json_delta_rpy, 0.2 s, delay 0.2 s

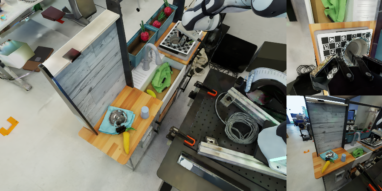R 590 -462 67, 23 -1 -97, 97 0 23, 28. Camera 316 408 848, 29 -43 -86, -83 -55 0

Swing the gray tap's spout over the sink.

{"arm": {"position": {"x": -2.1, "y": -0.1, "z": 6.7}}}
